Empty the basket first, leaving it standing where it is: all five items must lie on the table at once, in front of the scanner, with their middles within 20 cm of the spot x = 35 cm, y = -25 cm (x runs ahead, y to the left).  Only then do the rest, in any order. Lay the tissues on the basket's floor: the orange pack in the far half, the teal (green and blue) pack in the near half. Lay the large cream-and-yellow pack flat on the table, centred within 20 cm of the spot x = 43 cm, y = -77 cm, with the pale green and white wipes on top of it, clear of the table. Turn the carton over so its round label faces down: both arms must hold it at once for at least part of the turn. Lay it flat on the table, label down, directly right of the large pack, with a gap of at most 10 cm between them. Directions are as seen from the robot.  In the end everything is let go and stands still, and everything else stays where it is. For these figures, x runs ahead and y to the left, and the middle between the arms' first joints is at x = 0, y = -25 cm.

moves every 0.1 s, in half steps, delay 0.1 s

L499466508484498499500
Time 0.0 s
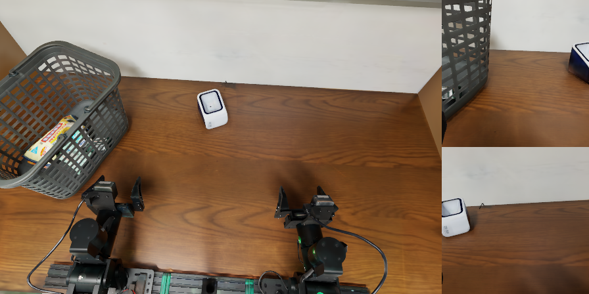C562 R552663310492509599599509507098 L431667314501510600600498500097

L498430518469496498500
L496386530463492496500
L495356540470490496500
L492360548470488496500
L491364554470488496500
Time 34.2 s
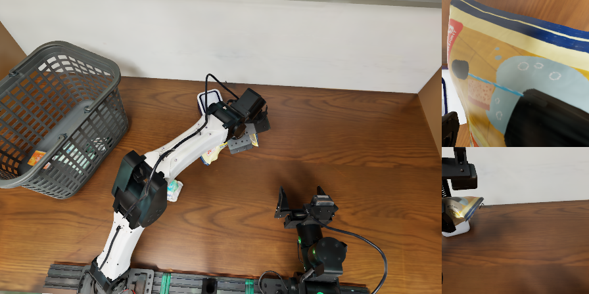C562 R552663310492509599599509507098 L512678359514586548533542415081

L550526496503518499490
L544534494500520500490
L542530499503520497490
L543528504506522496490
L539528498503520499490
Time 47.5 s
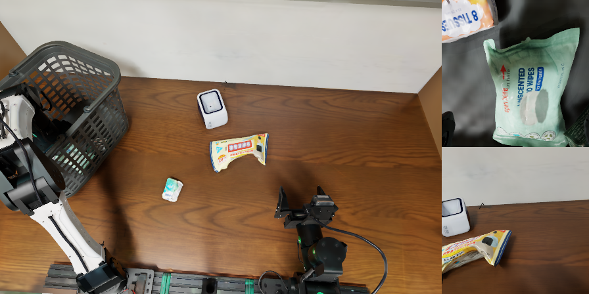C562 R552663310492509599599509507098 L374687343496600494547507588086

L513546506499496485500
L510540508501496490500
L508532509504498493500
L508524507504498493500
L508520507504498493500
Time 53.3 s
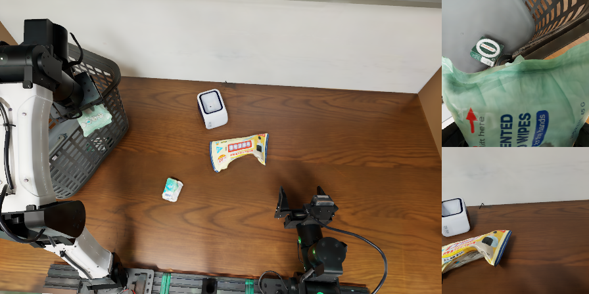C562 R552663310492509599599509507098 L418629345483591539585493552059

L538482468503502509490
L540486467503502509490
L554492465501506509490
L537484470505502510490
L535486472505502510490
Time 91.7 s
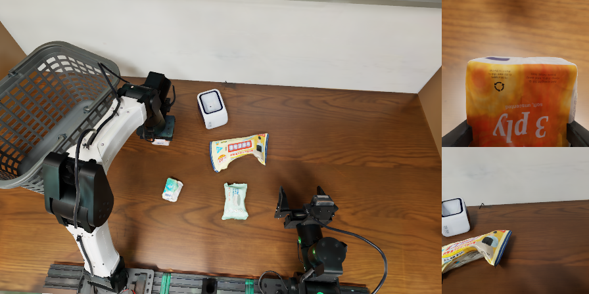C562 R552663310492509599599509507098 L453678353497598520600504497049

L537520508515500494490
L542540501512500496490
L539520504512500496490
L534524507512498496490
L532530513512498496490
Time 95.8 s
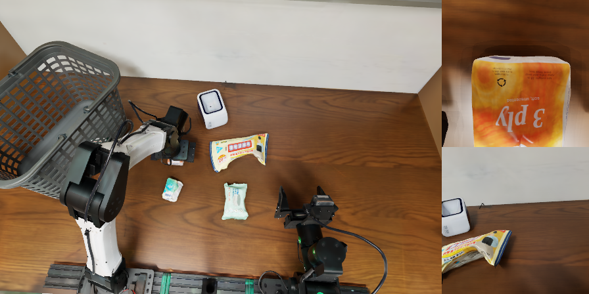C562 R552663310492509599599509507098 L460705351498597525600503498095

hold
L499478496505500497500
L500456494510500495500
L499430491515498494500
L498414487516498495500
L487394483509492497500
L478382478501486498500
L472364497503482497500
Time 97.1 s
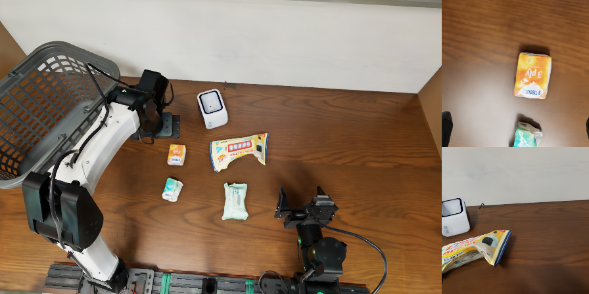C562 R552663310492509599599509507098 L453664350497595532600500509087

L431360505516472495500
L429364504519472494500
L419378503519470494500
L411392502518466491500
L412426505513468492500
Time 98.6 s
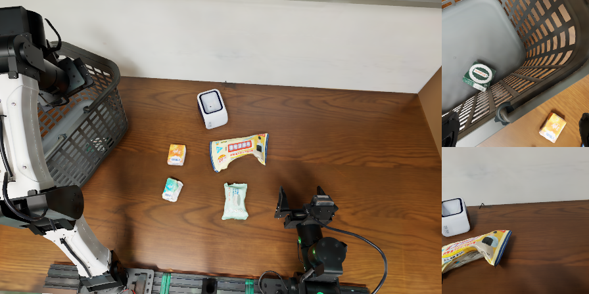C562 R552663310492509599599509507098 L407625354486587547581483556080

L441552512492470474500
L448558512490470472500
L461550510492474474500
L462558506490472473500
L465564505487468470500
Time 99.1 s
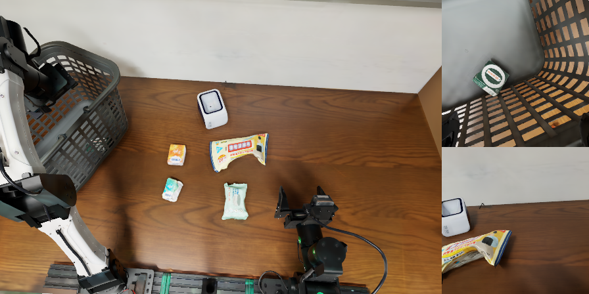C562 R552663310492509599599509507098 L394635356488591539567478571080

L472556501489472475500
L475568500484470472500
L478576495483468469500
L485566495484474473500
L486576491480470472500
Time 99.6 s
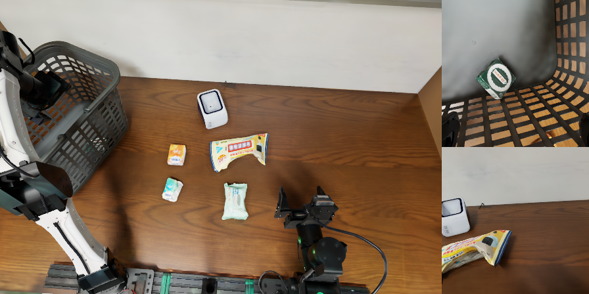C562 R552663310492509599599509507098 L387645356493595531551477583080

L491586491477466469500
L492598487472460465500
L495608484468458462500
L501582485476468471500
L507572485480470472500
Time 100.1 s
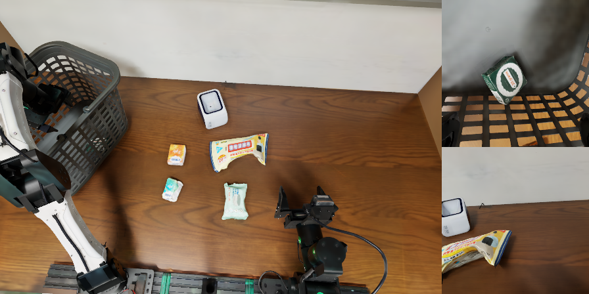C562 R552663310492509599599509507098 L384658356501598519531482593080

L511564487479470474500
L509566486479470474500
L508558488482476477500
L511548487484478480500
L513544487485480480500
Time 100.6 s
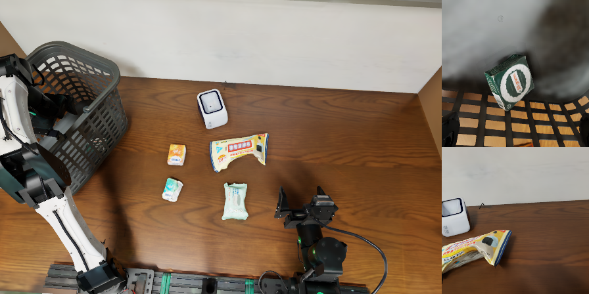C562 R552663310492509599599509507098 L384667356508599511516487598080

L513548487484482480500
L513550485484484480500
L513546487483484482500
L513542485485484482500
L513540487485484482500
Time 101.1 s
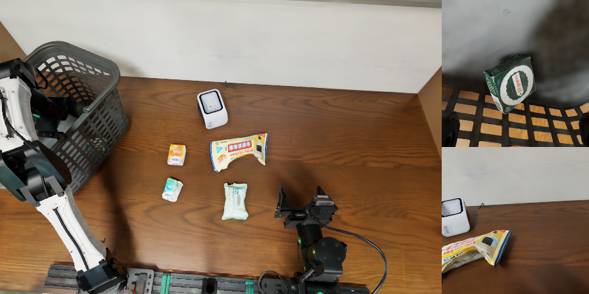C562 R552663310492509599599509507098 L384671356512599508509491599080

L512534489486486485500
L510530489488488485500
L507522492491490489500
L507516492495492490500
L507514492495492490500
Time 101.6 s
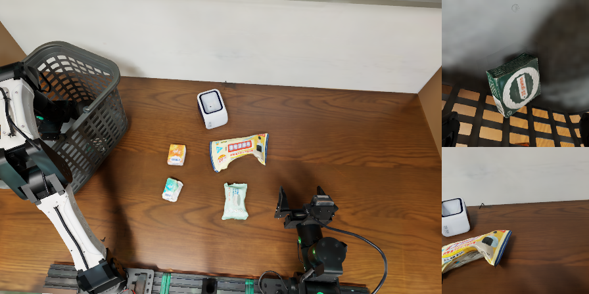C562 R552663310492509599599509507098 L385674355515599504504495600080

L508514490493494489500
L505514491494494492500
L504514495496496494500
L503510497
L503506497
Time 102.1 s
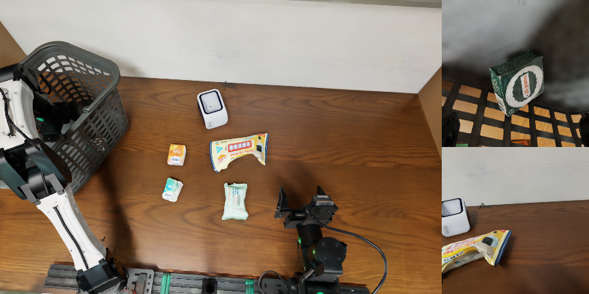C562 R552663310492509599599509507098 L385675354518598503501496600080

L501504498
hold
hold
hold
hold
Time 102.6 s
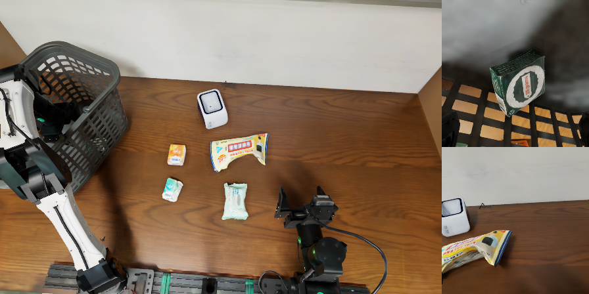C562 R552663310492509599599509507098 L386676354519598503501497600080

hold
L510528501495502496500
L520556504491504491500
L523570508489504488500
L525570508492504491500
L523556508497504495500
L523542508
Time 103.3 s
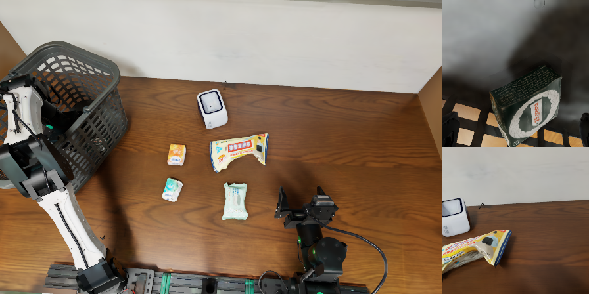C562 R552663310492509599599509507098 L387688353524597496501504600080

L521522507
L518514508
L516510509
L516508509502502501500
L516504508
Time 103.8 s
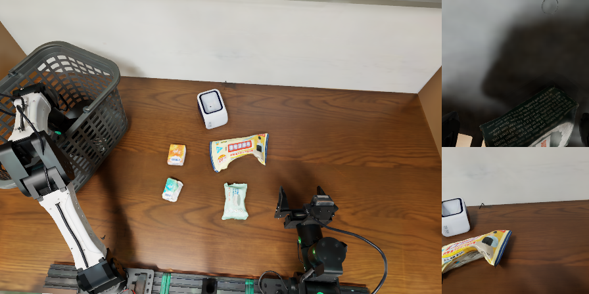C562 R552663310492509599599509507098 L389695353526597494501505600080

L514504509
L514508509
L514504509
L512502508
L512500508
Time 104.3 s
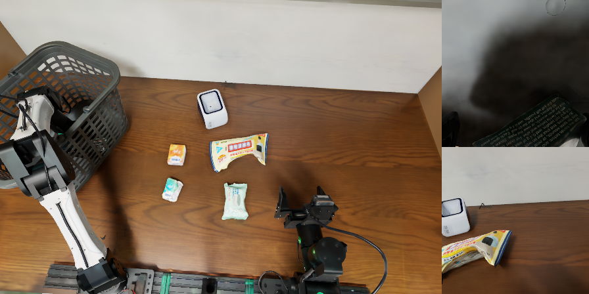C562 R552663310492509599599509507098 L389698353526596494501506600080

L512498508
L512498508
L512496508502502501493
L512494508502502501493
L510494508502502501486
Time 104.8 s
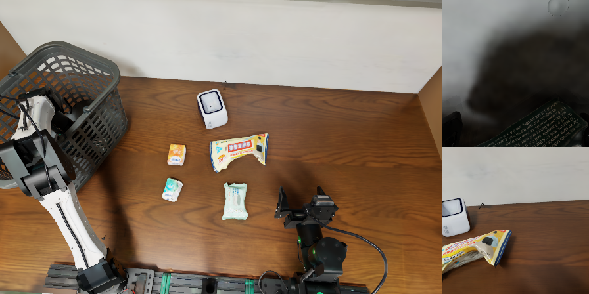C562 R552663310492509599599509507098 L390699353526596494501506600076

L510494508504502501486
L508494507502502501486
L505494504502502501486
L505494504502502501486
L505494504502502501486
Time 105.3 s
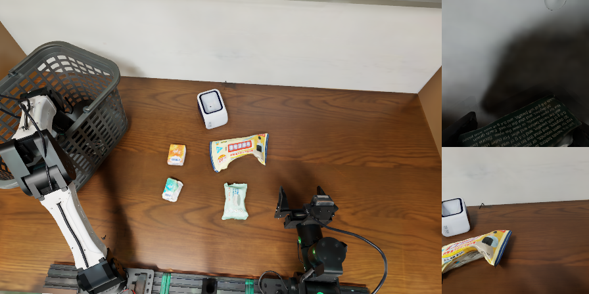C562 R552663310492509599599509507098 L390699354526596494501506600057

L505494504502502501493
L505494504502502501493
L505494504502502501493
L503494503
L499494502
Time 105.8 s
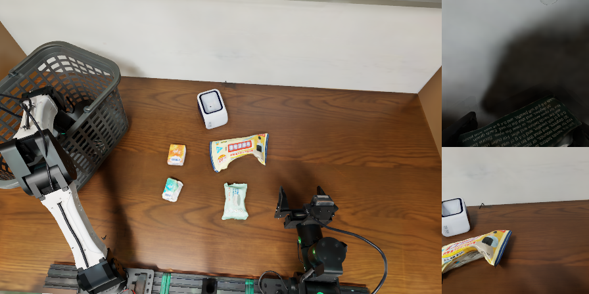C562 R552663310492509599599509507098 L391699354526597494502505600057

L496494501
L496494501
L496494501
L496494501
L496494501
L496494501
L496494501
L495496503
L496494501
L497496501
L484460511511500504490
L468426521518502508490
L461390529530512518490
L454370529535518527490
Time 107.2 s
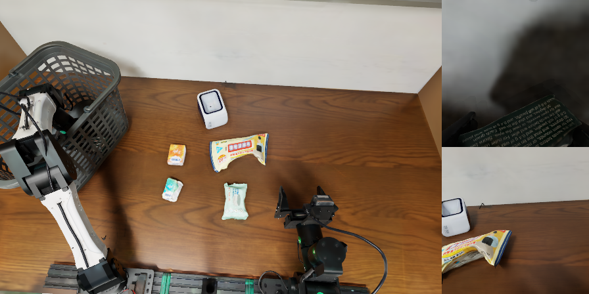C562 R552663310492509599599509507098 L391697355525597496503504600056

L460364518535524533490
L463366511533528534490
L468370502530528537490
L471370499529528539490
L479368493529528539490
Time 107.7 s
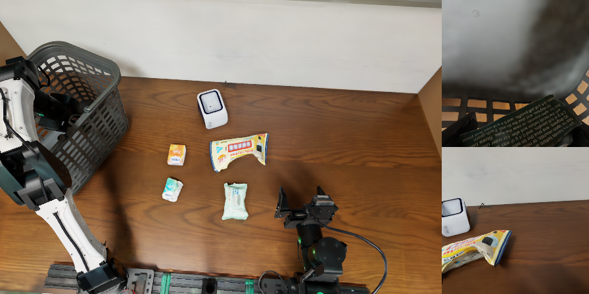C562 R552663310492509599599509507098 L386667360509597520519478596056

L484364492529530539490
L497366491527530539490
L506368489527532539490
L527376484523534537490
L550382483522536537490
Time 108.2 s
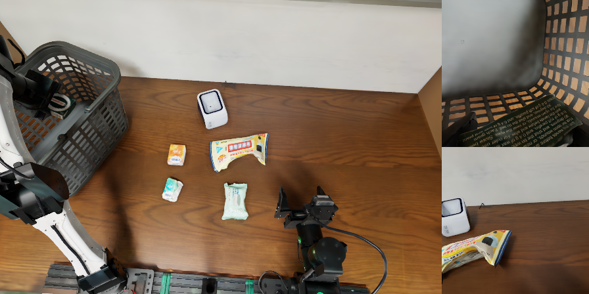C562 R552663310492509599599509507098 L386640358495591541541465584056

L567414482513534530490
L571446483504530525490
L571470483497526520490
L543492491493516515490
L544506489490514511490
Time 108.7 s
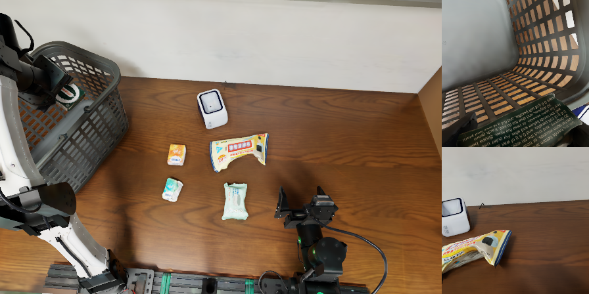C562 R552663310492509599599509507098 L403624354494586550563465569056

L551514487490514511490
L566516484488516511490
L549514487489512509490
L544526487487510508490
L547540484482510509490
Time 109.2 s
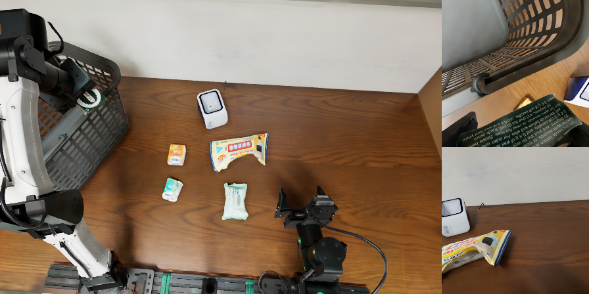C562 R552663310492509599599509507098 L416625351497589546572469563056

L561548480480512508490
L544534487485508508490
L540538488485506508490
L543546485483506507490
L557558481479508506490
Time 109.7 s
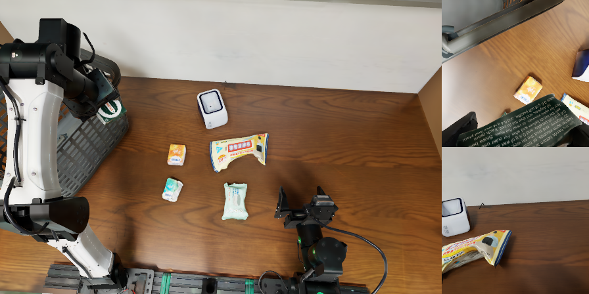C562 R552663310492509599599509507098 L429631348501593538579476557056

L540544488485506506490
L537544489485504506490
L541548484485506508490
L555556480481508506490
L538546487485506506490
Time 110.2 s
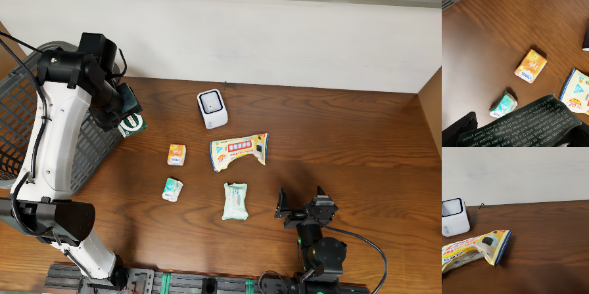C562 R552663310492509599599509507098 L441640343503596526583483552056

L536548487485504506490
L541556484485506508490
L554564478481508506490
L537550483485504506490
L535552484485504506490
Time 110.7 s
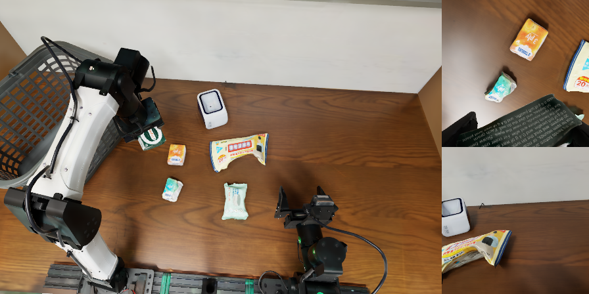C562 R552663310492509599599509507098 L452648339505599516588488547056

L542560482484506505490
L553570473479508506490
L540560482482506504490
L540566482482504504490
L544576481479506506490
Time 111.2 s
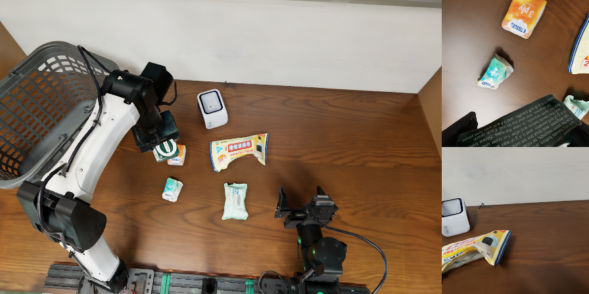C562 R552663310492509599599509507098 L461655334505599509590492542056

L554588471473508506490
L540578480477506505490
L539580479477504505490
L542584476477506505490
L551594468475508506490
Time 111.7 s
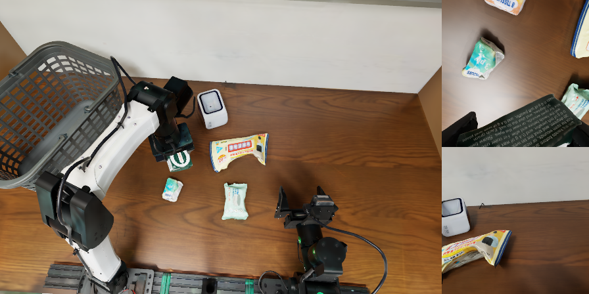C562 R552663310492509599599509507098 L470664330505600501593495536056

L539582473477506505490
L534582473477504507490
L534586473477506505490
L542600468475508506490
L529588470475506506490
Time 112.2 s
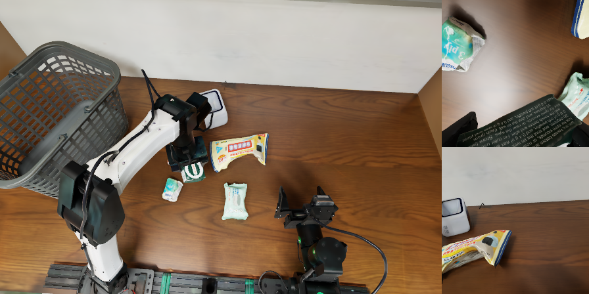C562 R552663310492509599599509507098 L479675325505599491595498531056

L521590473475506506490
L518592478477506505490
L516598476477508507490
L513594473477508507490
L508572477481508506490
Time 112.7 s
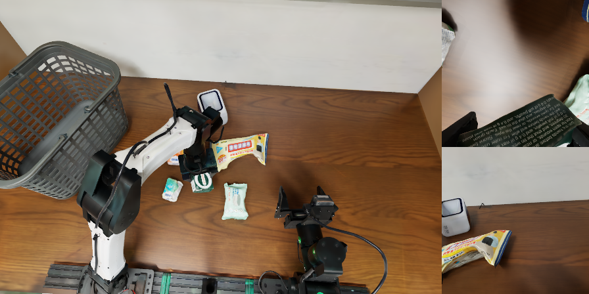C562 R552663310492509599599509507098 L485687323505598482596500527056

L499564483485506506490
L496560486489504507490
L494564485489504507490
L493562483489502509490
L493558483489502509490
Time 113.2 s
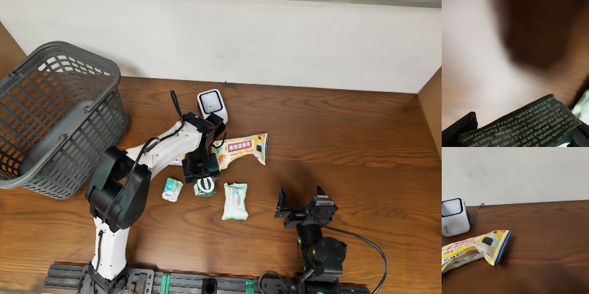C562 R552663310492509599599509507098 L487695322505597478597501525056

L492556485489502507490
L492556485489502507490
L490556484489502509490
L490552484489502509490
L490546484489502509490
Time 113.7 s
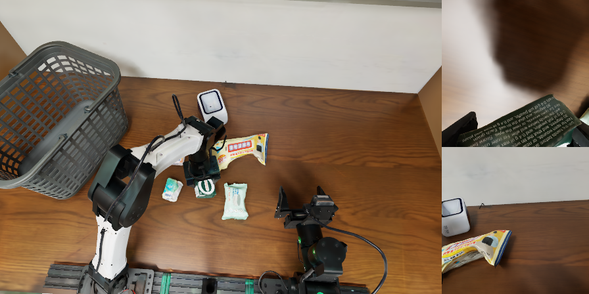C562 R552663310492509599599509507098 L487698322505597478597501525056

L490540484491502508490
L490538484491502508490
L490538484491502508490
L490536484491502508490
L492530487492502506490
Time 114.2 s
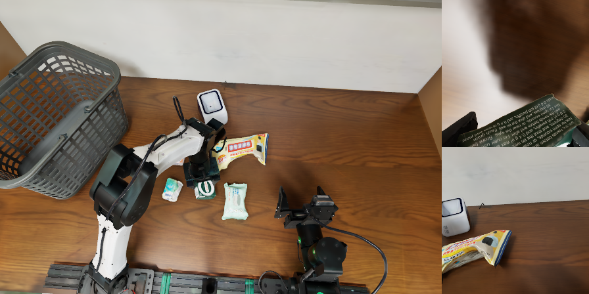C562 R552663310492509599599509507098 L487700321504597477597501525056

L494518492494502504490
L498508499
hold
hold
hold
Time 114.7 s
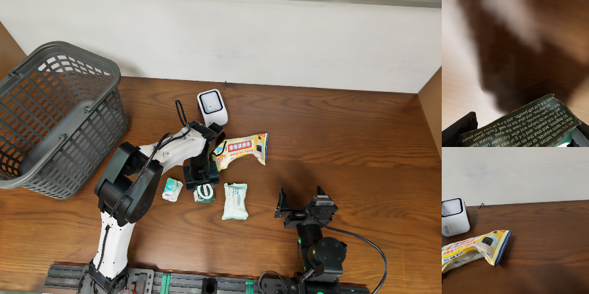C562 R552663310492509599599509507098 L486704319502596473597505524056

hold
L499498502502500501534
L499498502502500501534
L499498502502500501520
hold
hold
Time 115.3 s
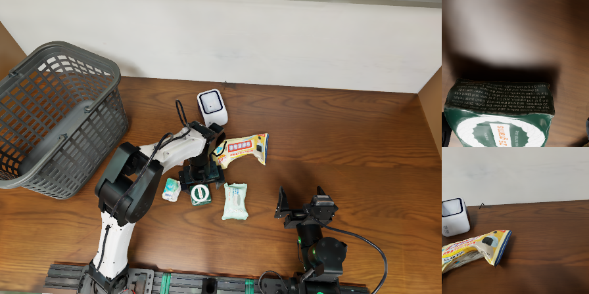C562 R552663310492509599599509507098 L486704319502596473597505524089

hold
R487496506491492491500 L501484503503500497500
R474494515482482479500 L500470506508500494500
R465484522476476471500 L499456508511500491500
R458470526480468466500 L499444510514502490500
R454468531482464465500 L496438511516504489500
